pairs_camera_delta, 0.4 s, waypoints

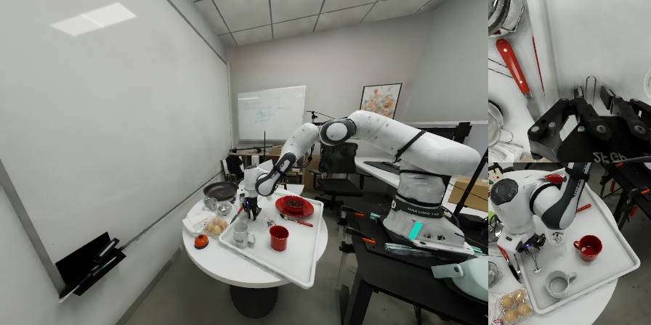R 47 353 871, 3 97 26, 79 14 -59, 35. Camera 585, -3 -97 -26

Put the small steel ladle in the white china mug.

position x=+1 y=+2 z=+0 rotation rx=+0.0 ry=+0.1 rz=-0.1 grip=-34
